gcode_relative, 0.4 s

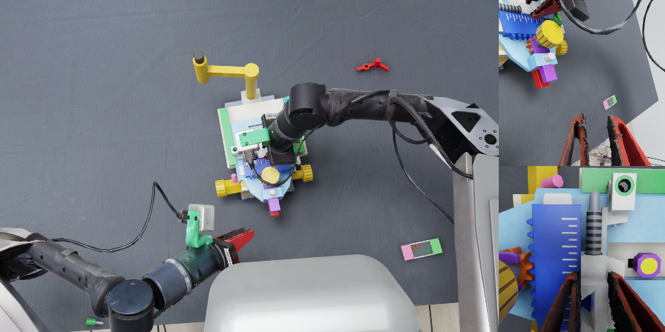R 442 -24 131, -2 27 -96, 100 8 0, 18. L 253 46 259, 44 -73 -53, -26 -66 70, 19. Camera 169 47 1035, 26 -3 -97, -10 -99 0

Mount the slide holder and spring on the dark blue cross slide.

T1 G91 G1 X0.1 Y-0.8 Z-1.4 A-0.4 B0.0 C0.1 S31.3
T2 G91 G1 X0.0 Y0.0 Z0.0 A0.0 B0.0 C0.0 S17.7
